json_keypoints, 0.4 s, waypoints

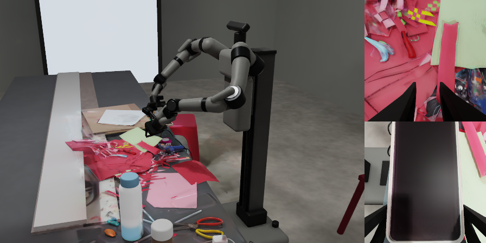R 346 -249 120, 0 65 -76, 100 1 0, 81. L 472 2 133, 28 -61 -74, -91 -42 0, 28. Camera 913 1701 841, -32 -88 -34, -94 34 0
{"right": {"points": [346.3, -326.9, 211.2, 295.4, -249.8, 119.4, 396.6, -249.1, 119.7]}, "left": {"points": [438.6, 75.1, 222.1, 450.1, -7.9, 133.0, 493.3, 12.0, 132.8]}}

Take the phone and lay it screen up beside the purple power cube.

{"right": {"points": [326.0, -384.2, 167.9, 295.2, -307.0, 76.3, 355.6, -306.7, 76.0]}, "left": {"points": [462.2, 20.4, 182.9, 496.7, -58.6, 96.2, 533.3, -28.1, 96.0]}}
